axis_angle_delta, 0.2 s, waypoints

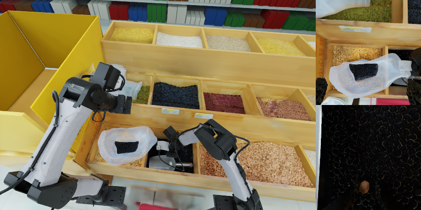R 276 9 58, 2 28 -96, 100 0 2, 22. L 275 246 510, 51 -3 -86, -2 -100 3, 94. Camera -97 65 997, 63 3 -78, 7 -100 2

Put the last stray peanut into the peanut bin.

right position: -0.2 -0.1 -0.2; rotation: 0.95 0.25 0.17 0.5; gripper: 1.7
left position: 0.0 0.0 0.0
